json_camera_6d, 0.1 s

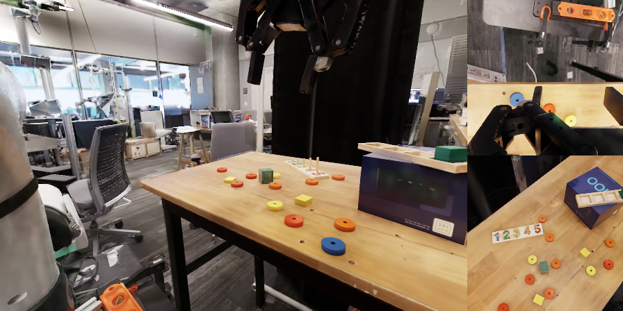R 52 -84 271, -19 94 27, -76 -32 57, 64. Camera 232, -3 -98 -21
{"arm": {"position": [0.052, -0.084, 0.271], "rotation": [-0.619, 0.095, -0.780, -0.762, -0.315, 0.566], "gripper": 0.064}}

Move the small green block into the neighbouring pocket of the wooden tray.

{"arm": {"position": [0.127, -0.080, 0.291], "rotation": [-0.447, 0.146, -0.882, -0.883, -0.227, 0.410], "gripper": 0.065}}
